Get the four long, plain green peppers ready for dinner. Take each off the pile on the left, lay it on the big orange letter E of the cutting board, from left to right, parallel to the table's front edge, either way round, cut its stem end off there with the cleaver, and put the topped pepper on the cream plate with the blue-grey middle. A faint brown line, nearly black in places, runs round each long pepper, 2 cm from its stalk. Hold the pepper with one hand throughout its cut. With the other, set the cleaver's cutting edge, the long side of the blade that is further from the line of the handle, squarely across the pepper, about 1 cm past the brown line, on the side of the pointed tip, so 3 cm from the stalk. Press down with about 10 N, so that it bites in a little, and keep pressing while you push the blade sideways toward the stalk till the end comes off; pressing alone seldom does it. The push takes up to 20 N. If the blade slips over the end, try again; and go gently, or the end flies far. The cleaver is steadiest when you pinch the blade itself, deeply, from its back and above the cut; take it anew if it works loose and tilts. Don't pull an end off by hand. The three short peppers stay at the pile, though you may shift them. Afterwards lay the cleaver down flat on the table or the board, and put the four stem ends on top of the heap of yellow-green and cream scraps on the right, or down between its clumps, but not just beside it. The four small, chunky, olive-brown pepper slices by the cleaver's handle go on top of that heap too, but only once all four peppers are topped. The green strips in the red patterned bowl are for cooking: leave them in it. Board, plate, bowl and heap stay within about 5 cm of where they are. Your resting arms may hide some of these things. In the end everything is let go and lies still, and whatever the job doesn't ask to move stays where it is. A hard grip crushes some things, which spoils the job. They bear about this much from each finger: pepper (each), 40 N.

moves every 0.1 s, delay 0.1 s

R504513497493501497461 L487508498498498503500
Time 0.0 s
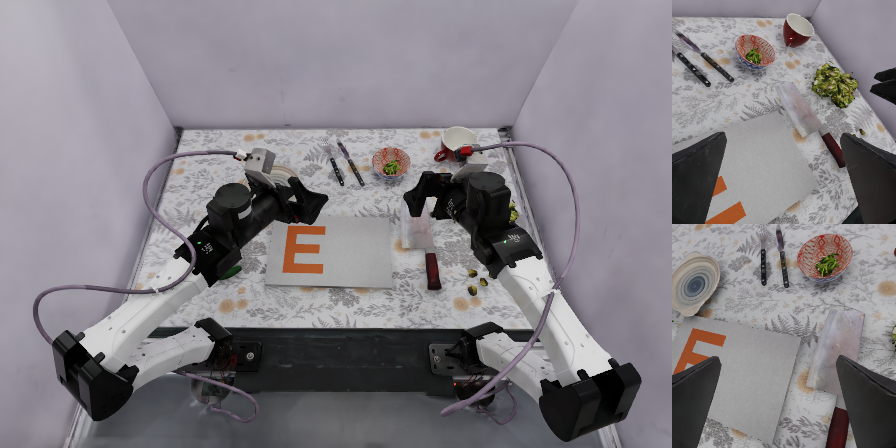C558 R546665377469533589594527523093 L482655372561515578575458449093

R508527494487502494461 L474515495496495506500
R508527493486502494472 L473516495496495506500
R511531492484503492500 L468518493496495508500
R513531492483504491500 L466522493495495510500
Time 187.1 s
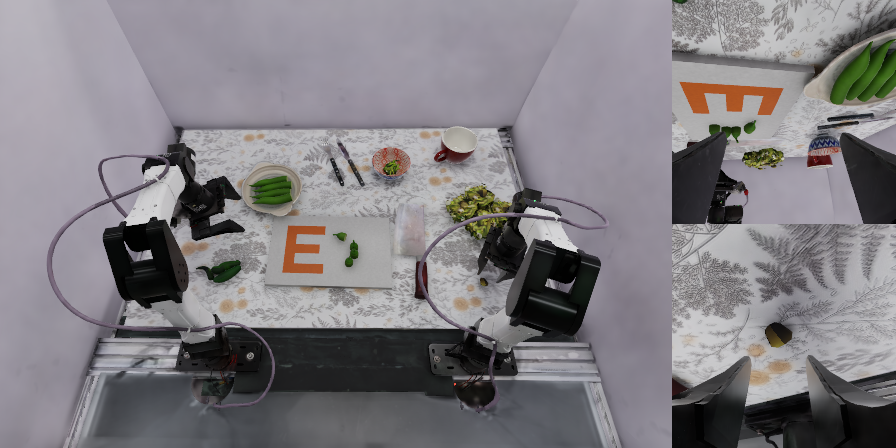C558 R595721350504600507587500450044 L431699385527595513479492598093

R500501498
hold
hold
hold
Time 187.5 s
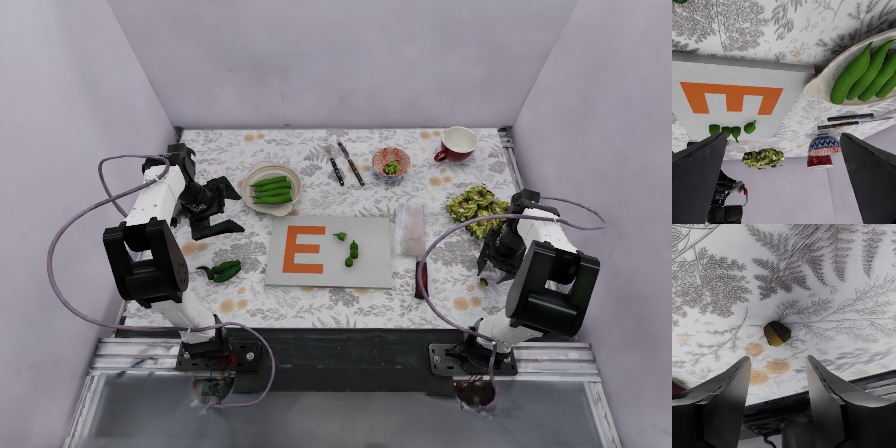C558 R595722349505600506587499451044 L431699385527595513479492598093

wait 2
R500507500
R499515500
R499522500
R500525501
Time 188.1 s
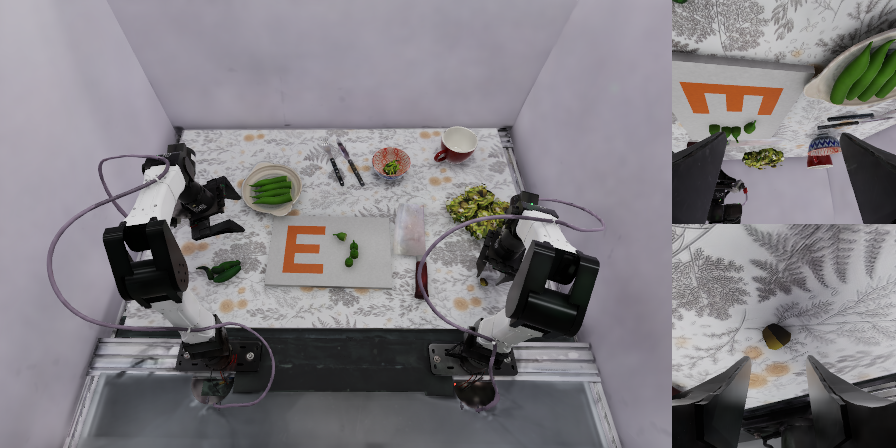C558 R595724349505600507587499451044 L431699385527595513479492598093

R501521503
R501516503
R501509504
R501506503
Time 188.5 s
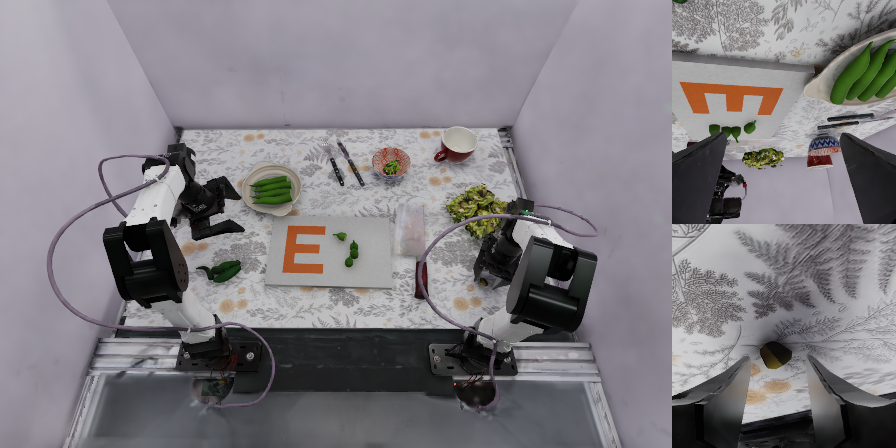C558 R594728348505600507587499451044 L431699385527595513479492598093

R500505501
R499505499
R499505498
R499504498
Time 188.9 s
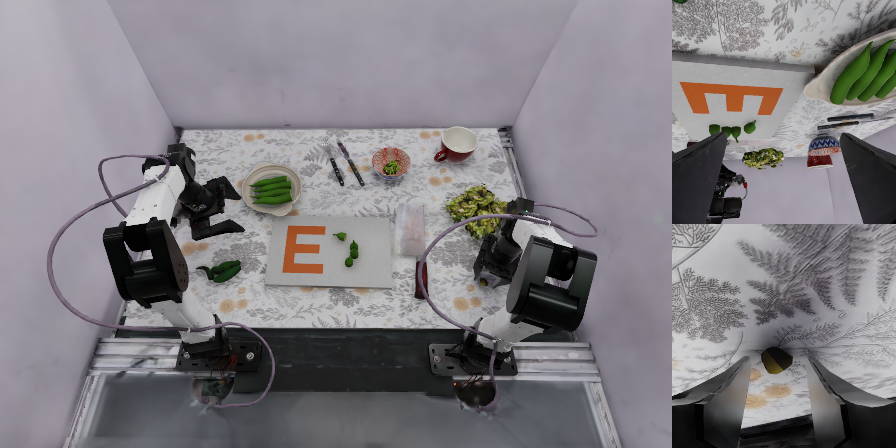C558 R595729349505600508587499451044 L431699385527595513479492598093

R499503499499500501494
R500501500500500500494
R500500500500500500488
R500500500500500500488
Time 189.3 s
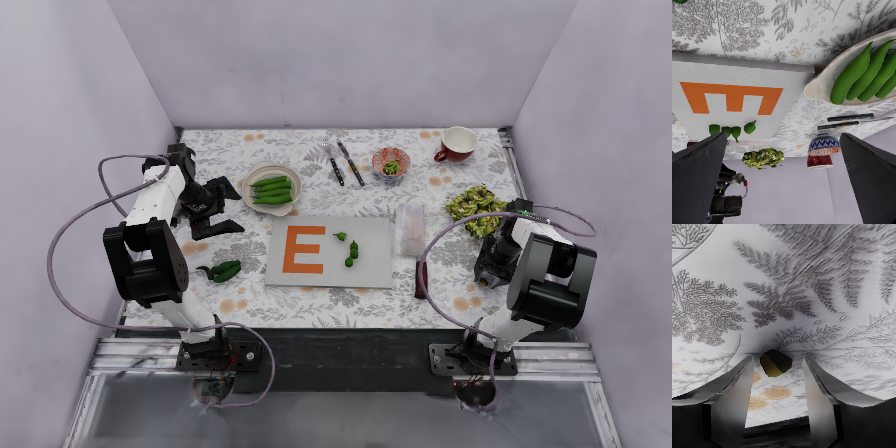C558 R595730349505600507587499451038 L431699385527595513479492598093

R500500500500499500488
R499500500500499501488
R499500500500499501488
R499500500500499501488
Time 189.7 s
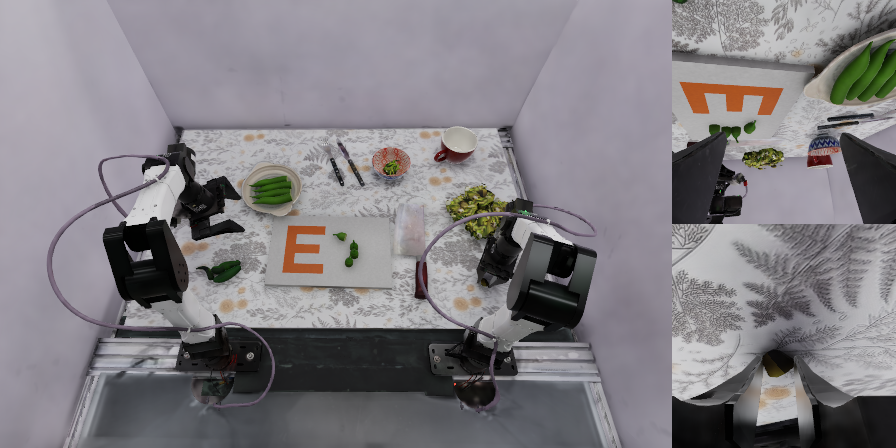C558 R595730349505600506587499450024 L431699385527595513479492598093

R499500500500499501488
R499500500500499501494
R499500500500499500494
R500491500500499500494
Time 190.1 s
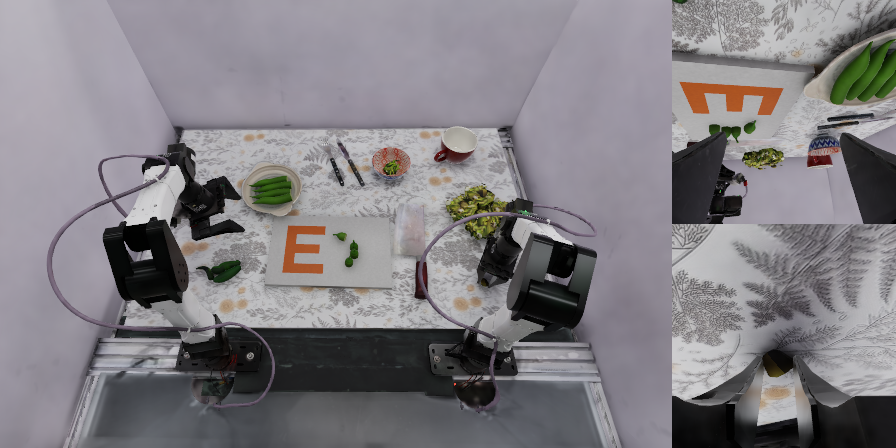C558 R595730349505600506587499450023 L431699385527595513479492598093

R500482500500500500504
R500473500
R501465502
R502468505
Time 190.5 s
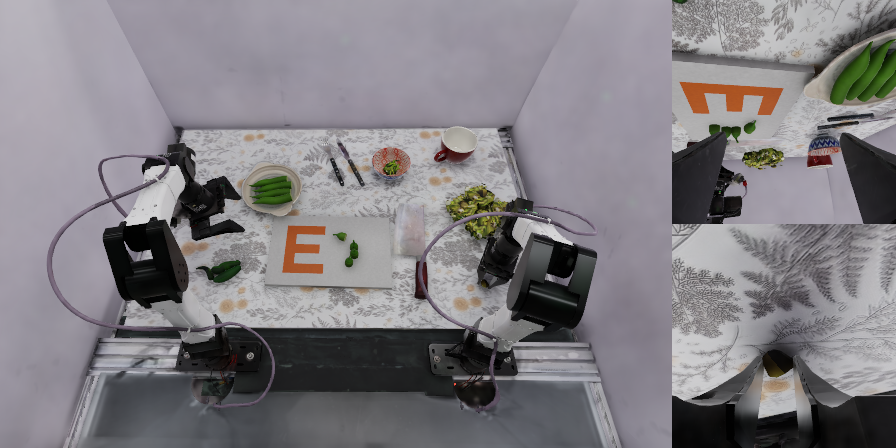C558 R594728348504600504587498451023 L431699385527595513479492598093

R501476504
R500485501
R500489501
R501489503
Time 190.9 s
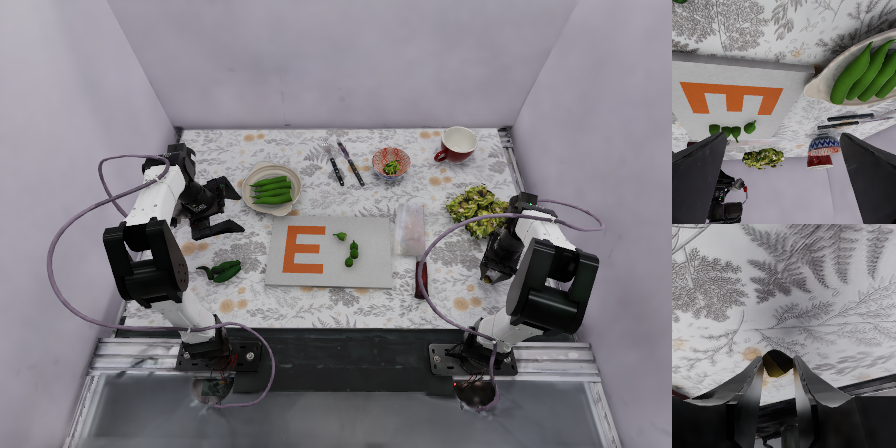C558 R594724348505600505587498451023 L431699385527595513479492598093

R502489504
R502490505503500499500
R502492504
R501496502
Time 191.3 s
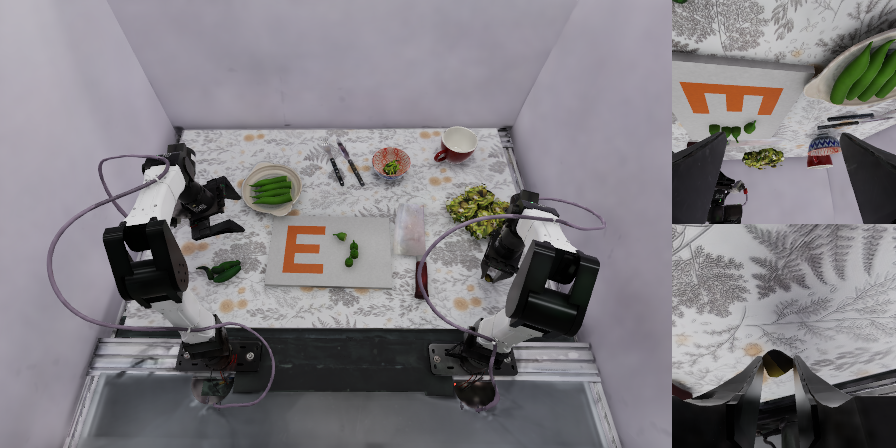C558 R595722349505600506587498451023 L431699385527595513479492598093

hold
hold
hold
R501486509502498499500
R502471518504496498500
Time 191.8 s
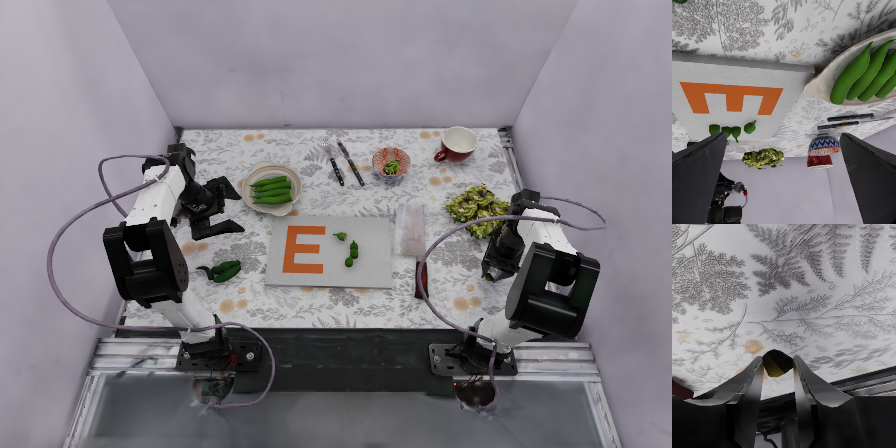C558 R595721349505600506587499451023 L431699385527595513479492598093

R503463533506494498500
R502465539505492498500
R500480540503493498500
R499494539500493499500
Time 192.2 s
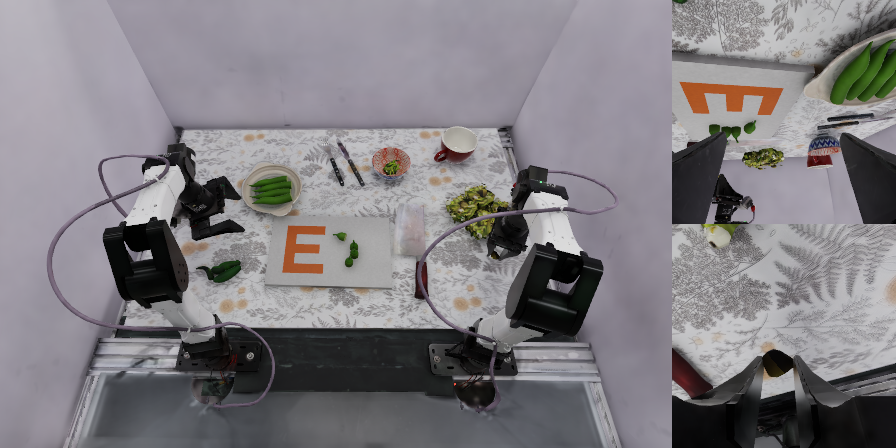C558 R597708361509598517589500455023 L431699385527595513479492598093

R499503531498495500500
R502503534500495499500
R503502538501496499500
R502501537502496499500
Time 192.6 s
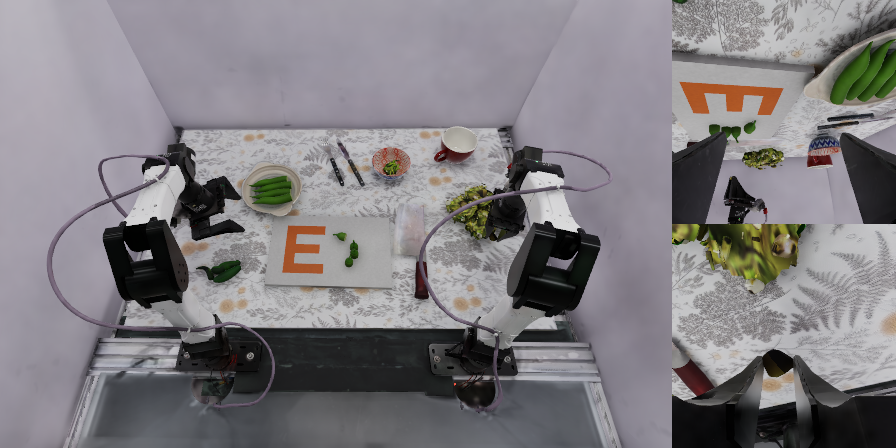C558 R598706372508598519592500460023 L431699385527595513479492598093

R501506534502496499500
R501510527501496499500
R501512525501497499500
R501510521
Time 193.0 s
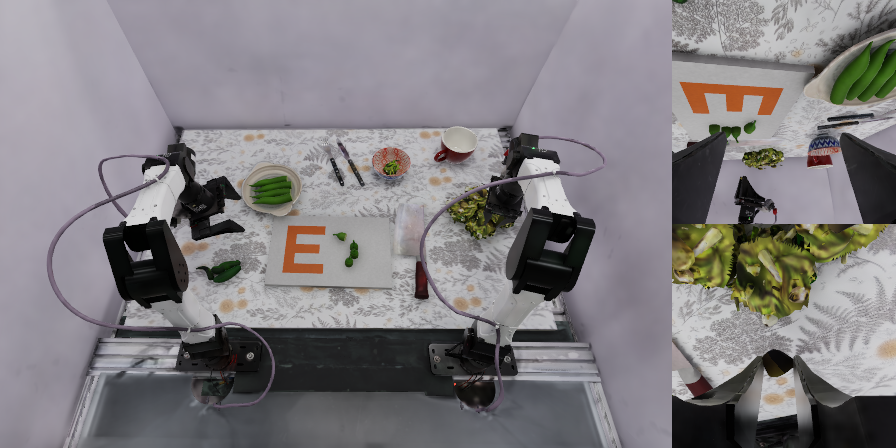C558 R599706381508598520593499464023 L431699385527595513479492598093

R501512518
R501513515
R502514515
R501512514
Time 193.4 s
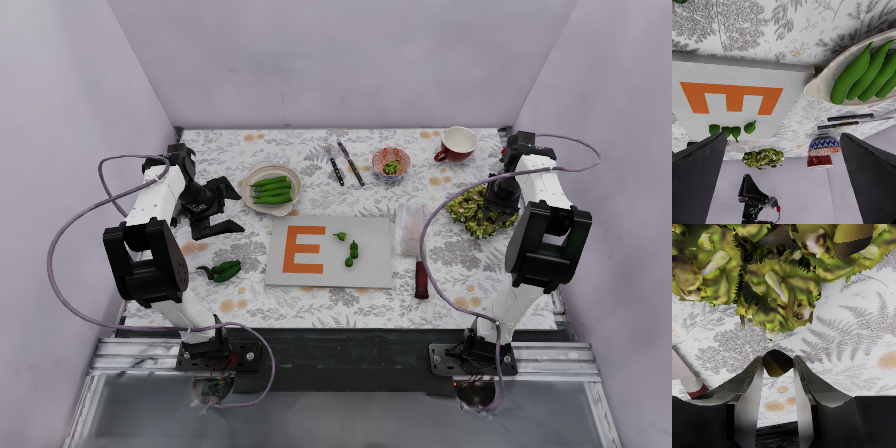C558 R599708384508598520593499464023 L431699385527595513479492598093

R501512514
R501511514
R501513514
R501514514
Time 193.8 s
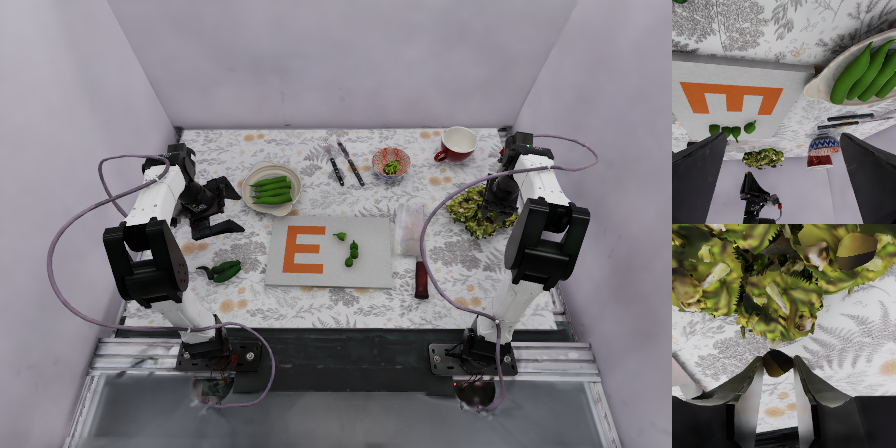C558 R599710386508598520594499465023 L431699385527595513479492598093

R500512512
R500510510
R500508509
R500507508
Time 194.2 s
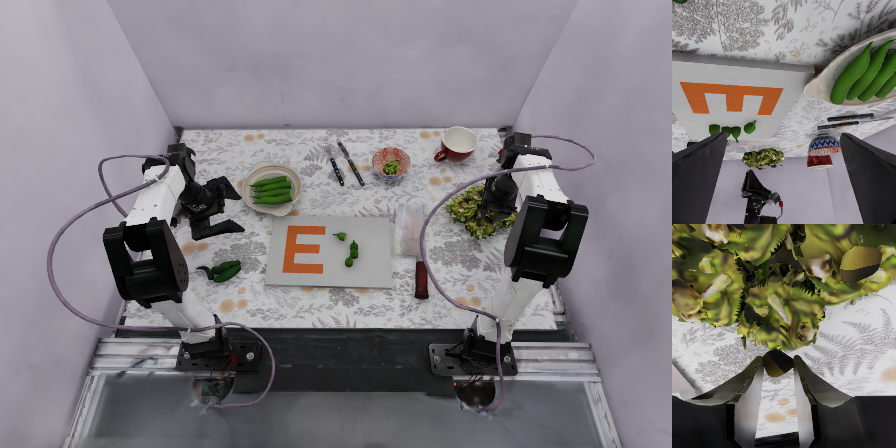C558 R599712387508598521594499465023 L431699385527595513479492598093

R500507507
R500507507
R500507506
R500505504500500499514
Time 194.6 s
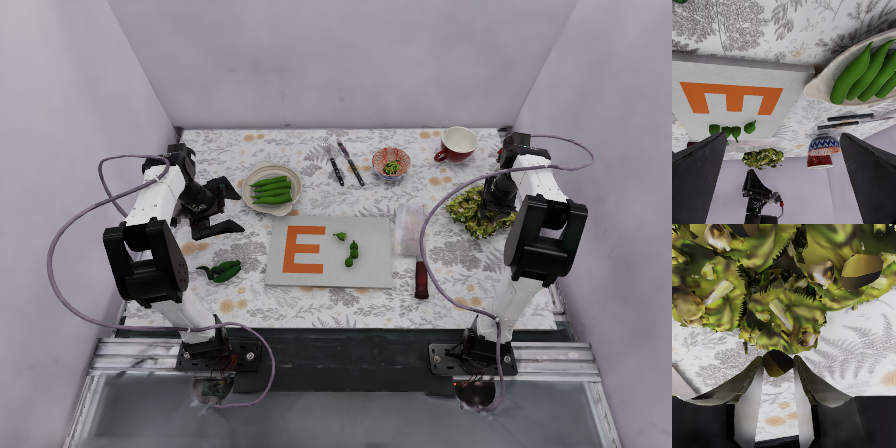C558 R599713388508597521594500465023 L431699385527595513479492598093

R500502502500500499511
R500500500500500500509
hold
hold
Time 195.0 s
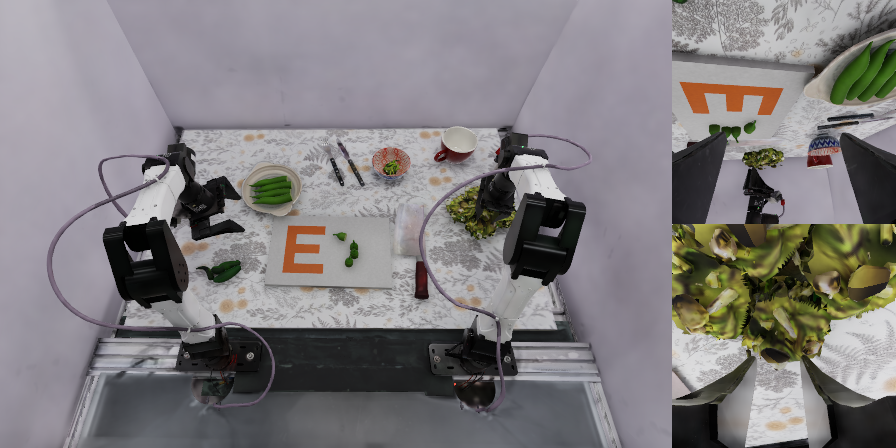C558 R599713389508597522594500466035 L431699385527595513479492598093

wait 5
R492489498
R483479498
R470476496500496500509
R458476495500493499509
R458481491500492499507
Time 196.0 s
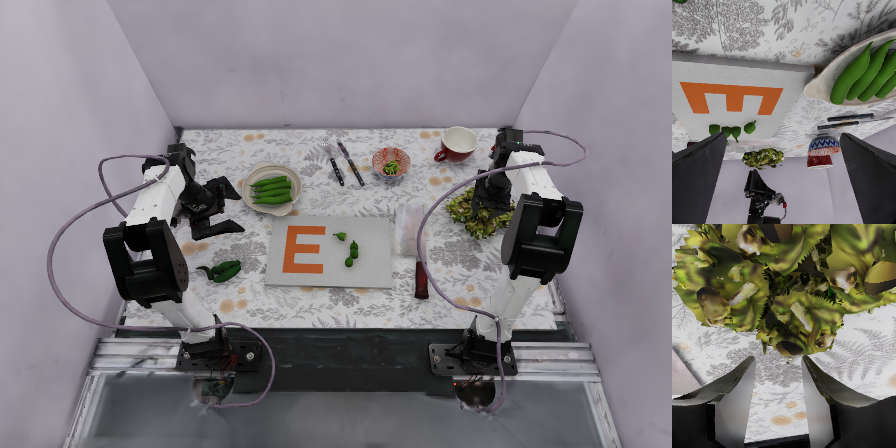C558 R594711390508597522595500468040 L431699385527595513479492598093

R458484490500491499500
R459487490501491499500
R458491489501490499500
R455494488500489500500
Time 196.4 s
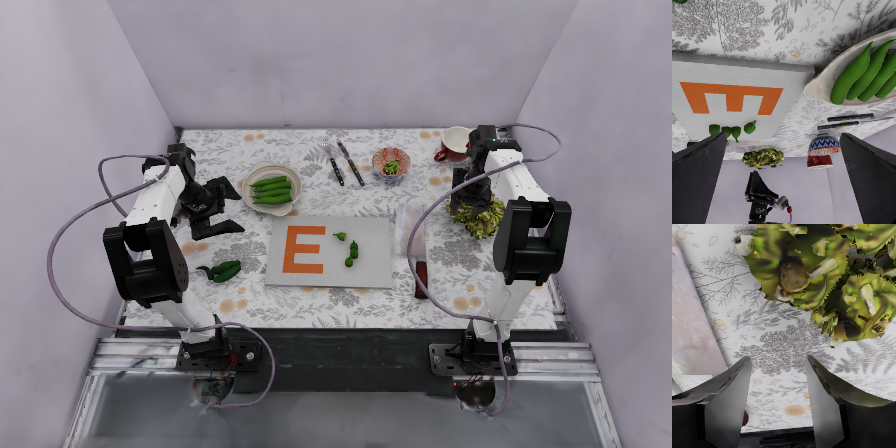C558 R580708390505597523598499480043 L431699385527595513479492598093

R455496486499489500500
R456499486499489499500
R456499485499489499500
R456499486499489499500
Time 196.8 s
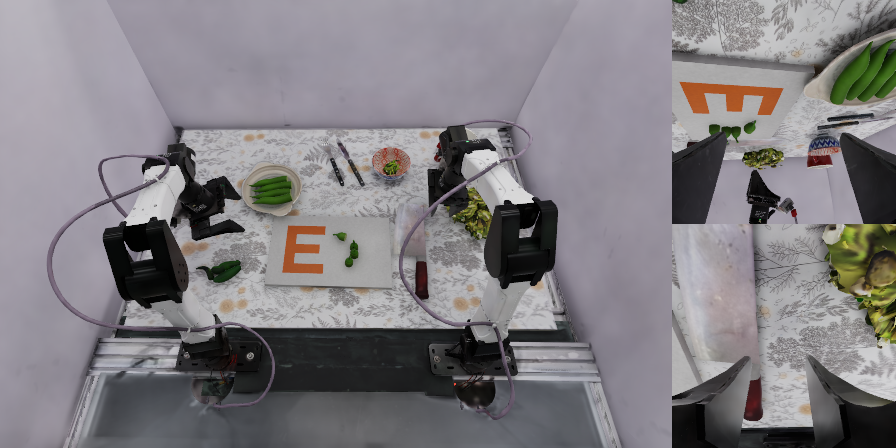C558 R565707390502597524600500495043 L431699385527595513479492598093

R457500487499489499500
R457500488499490499500
R457500490499489499500
R457500493499489499500
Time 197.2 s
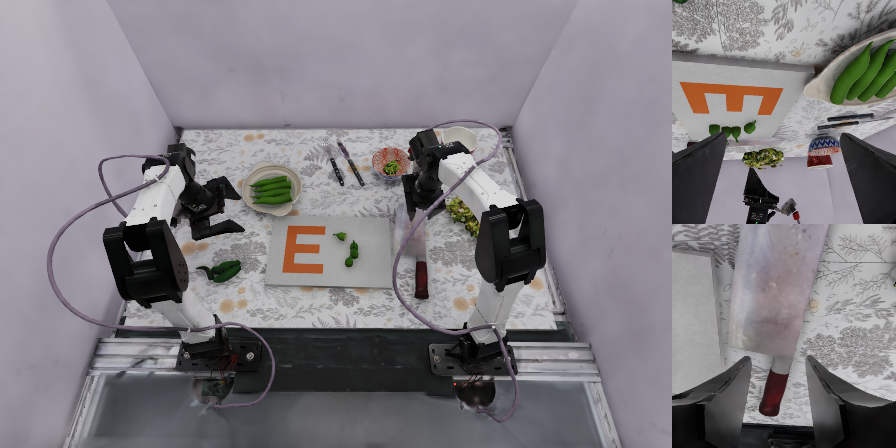C558 R550707387498597524600500509043 L431699385527595513479492598093

R457501494499489499500
R457503494498489499500
R457503493498489498500
R456502493498489498500
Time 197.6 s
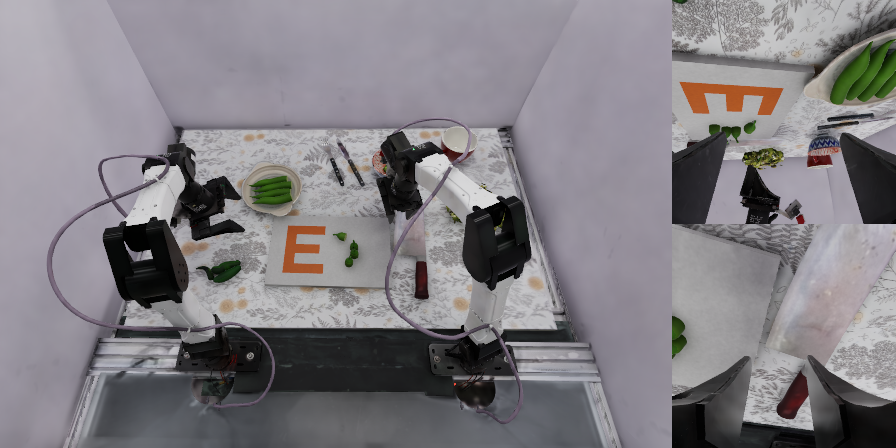C558 R535707387494597524597500523043 L431699385527595513479492598093

R456502492499489498500
R458502491499489498500
R458503491498489498500
R459505492498489498500
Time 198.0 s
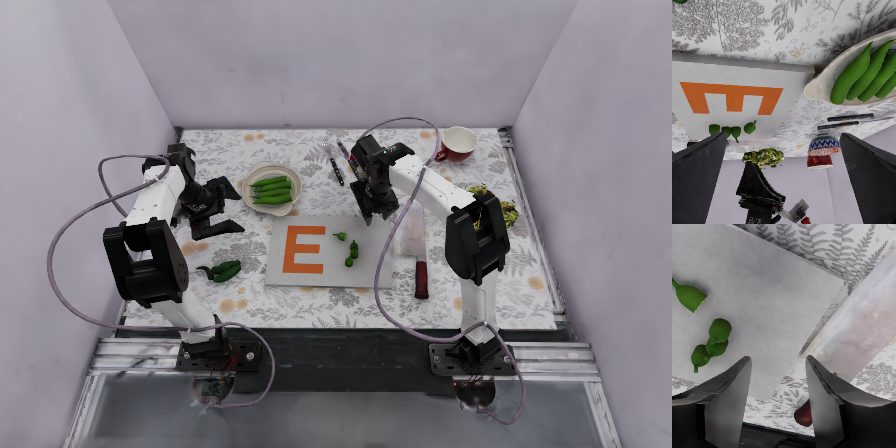C558 R520708386491597524593500536043 L431699385527595513479492598093

R463506493498489498500
R474506492498491498500
R481508492498494498500
R485509493498496498500
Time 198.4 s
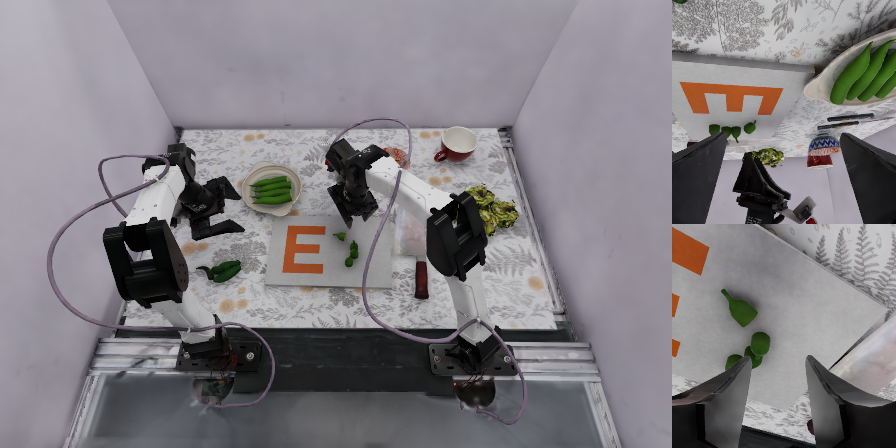C558 R508709386489597523589500545043 L431699385527595513479492598093

R486511495499497498500
R488510495
R491510495
R492507498
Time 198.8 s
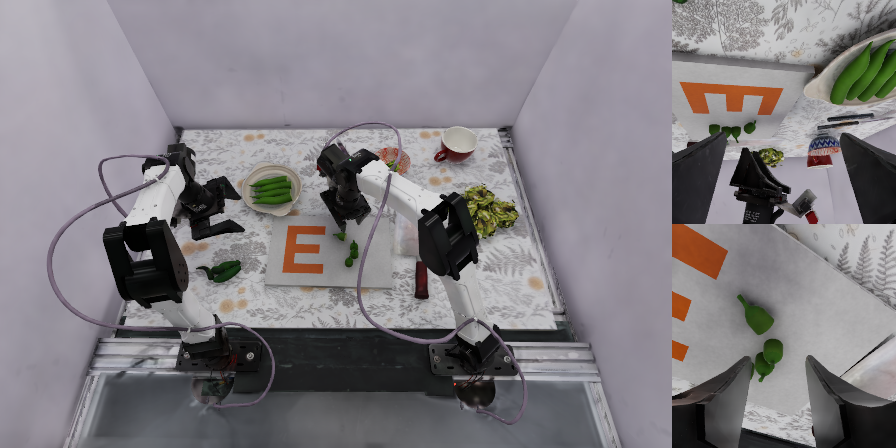C558 R504712385489597521588499548043 L431699385527595513479492598093

R492507500
R491508501
R491509501
R490508501
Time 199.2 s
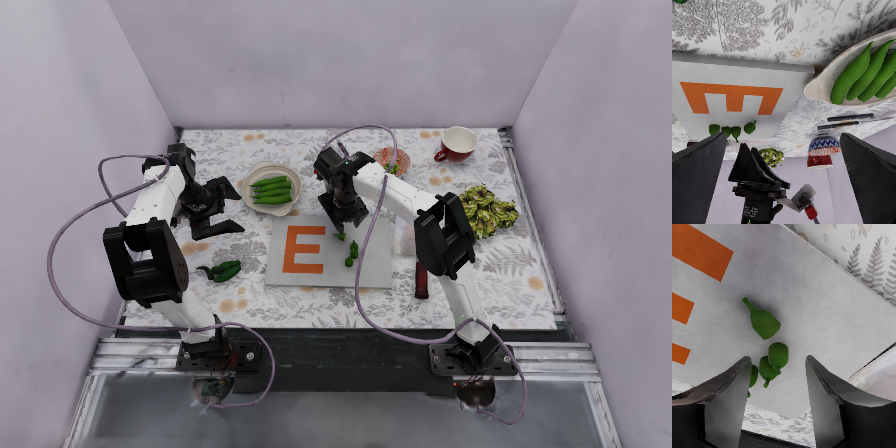C558 R503714384490598520587499549043 L431699385527595513479492598093

R492506501
R493504501
R495502502
R496502501
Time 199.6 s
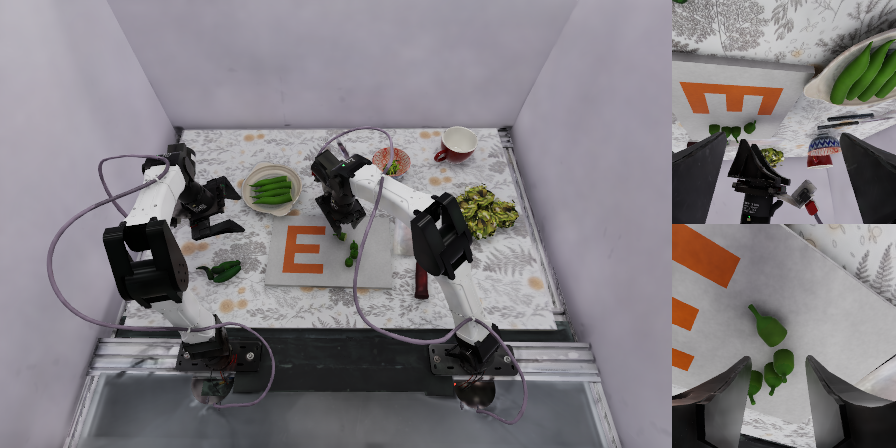C558 R501716384490597520587499549043 L431699385527595513479492598093

R497502501
R497501501
R497501501
R498501501
hold
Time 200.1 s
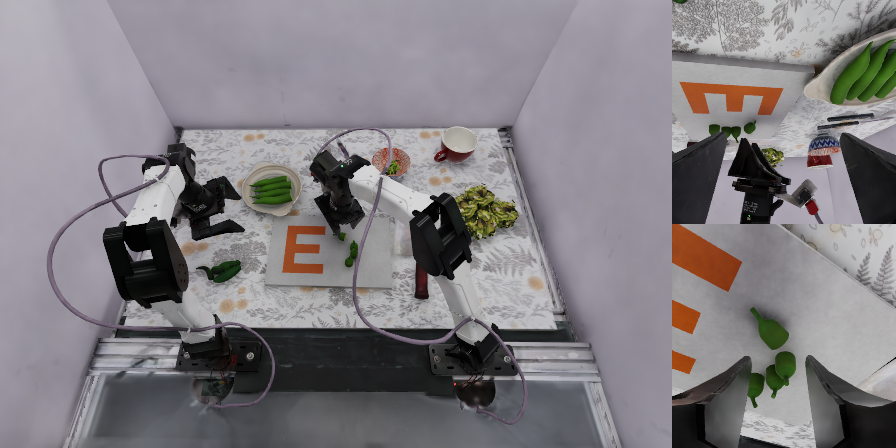C558 R501716384490597521587499548043 L431699385527595513479492598093

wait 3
R499507500
R499515500
R498522499
R500530497
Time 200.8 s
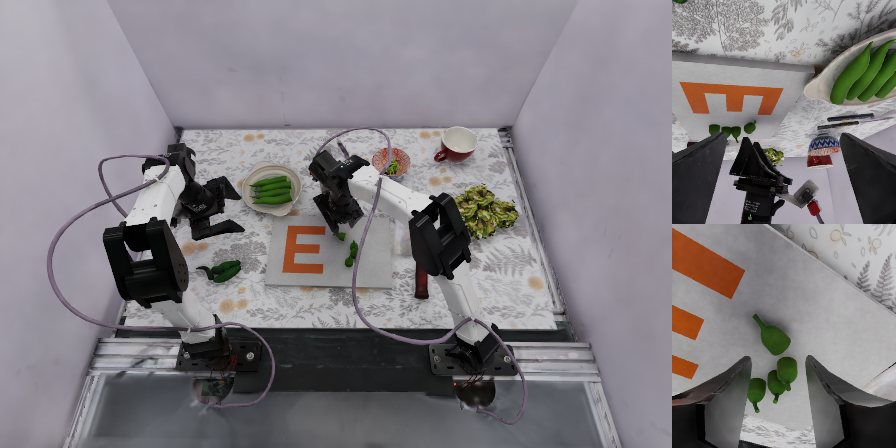C558 R500717385489597523588499548043 L431699385527595513479492598093

R502529494497499498500
R503523495497499498500
R504515495
R504510495
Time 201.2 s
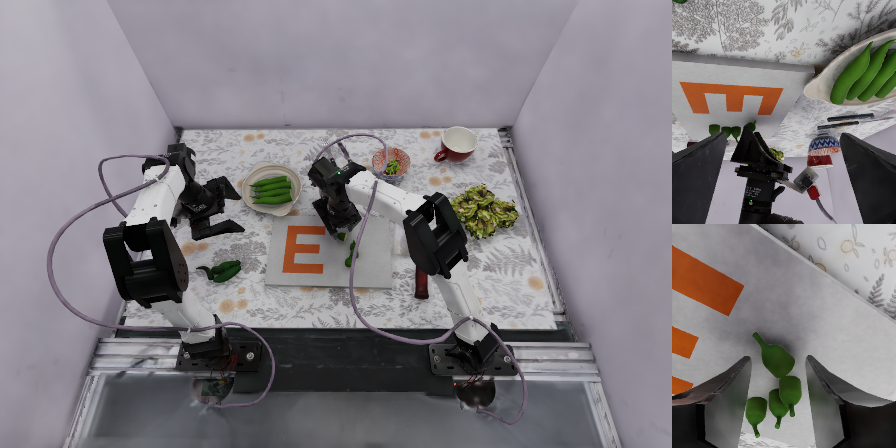C558 R499722386489597522588499548043 L431699385527595513479492598093

R505509494
R506509493
R506509493498500498494
R506509493498500498494
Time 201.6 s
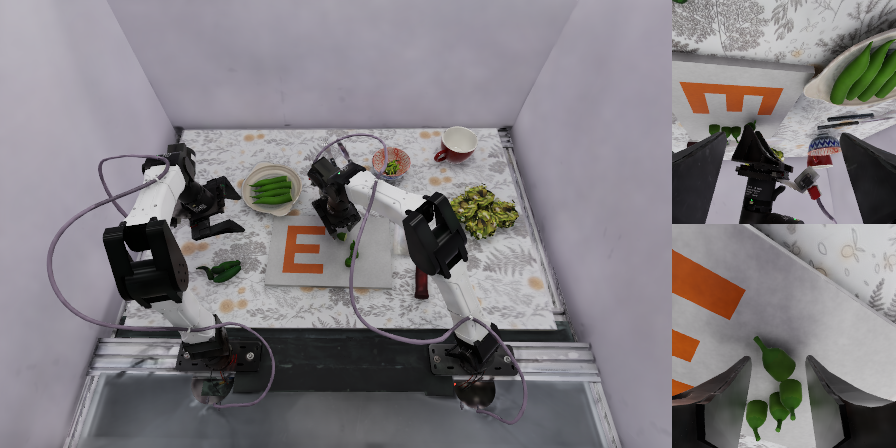C558 R498723386489597523588499548043 L431699385527595513479492598093

R505507493498500499488
R502501497499500500488
R500498499500500501488
R499496500500500501488
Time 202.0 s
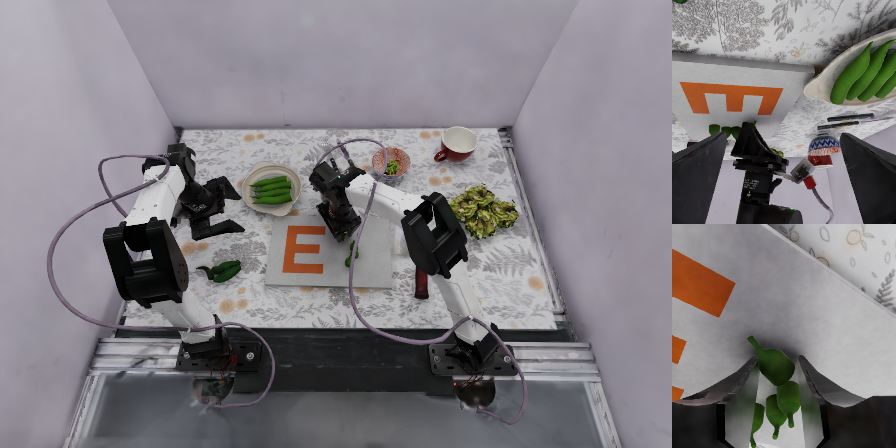C558 R500726384491597521588498548028 L431699385527595513479492598093

R499497500500500501488
R499497500500500501488
R499496500500500501494
R499497500500500501494
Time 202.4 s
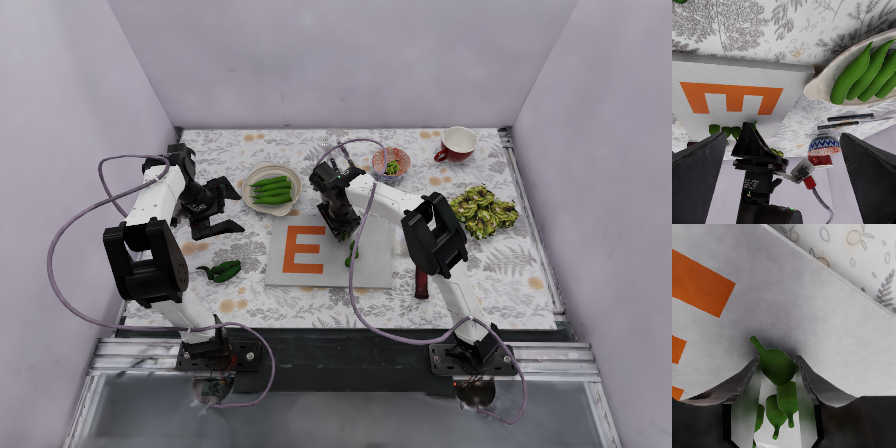C558 R500726384491597521588498548026 L431699385527595513479492598093

R499488500500500501494
R499479500500500501504
R499470500
R499462501
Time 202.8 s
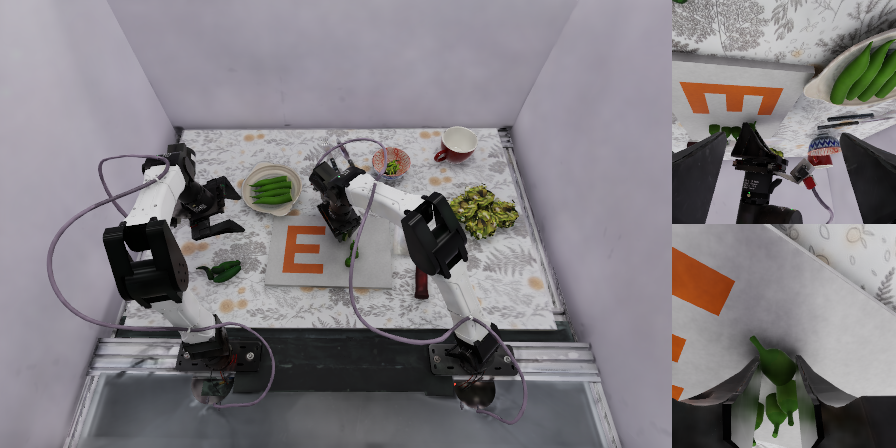C558 R500725384491598520588498548026 L431699385527595513479492598093

R499468501
R501476499
R503484498
R502486499
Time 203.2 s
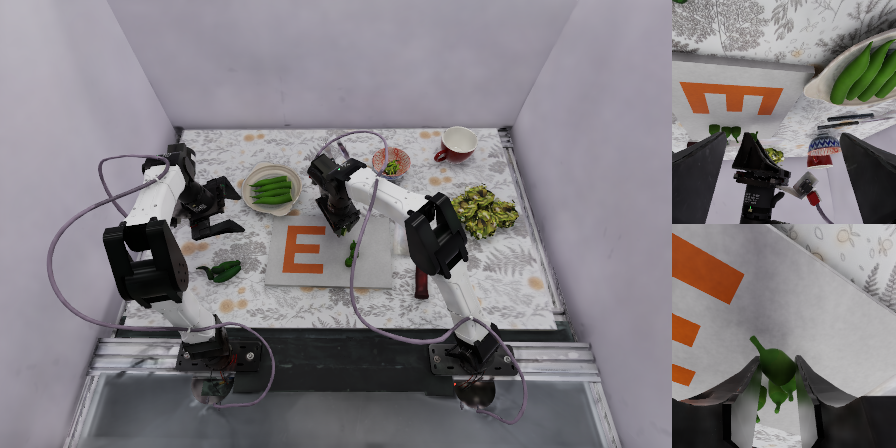C558 R500719385491597520588498548026 L431699385527595513479492598093

R500486500
R500486501
R499487501
R499489502
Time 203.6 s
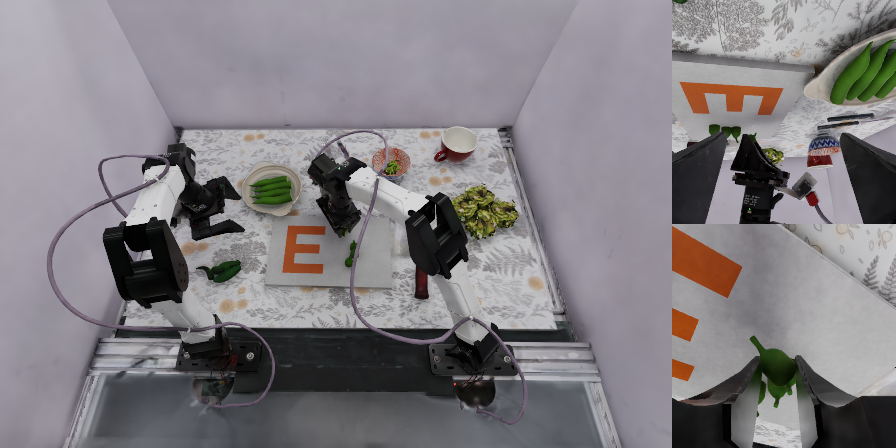C558 R500718384491598520588498548026 L431699385527595513479492598093

R499493501
hold
R501503500
R501504500
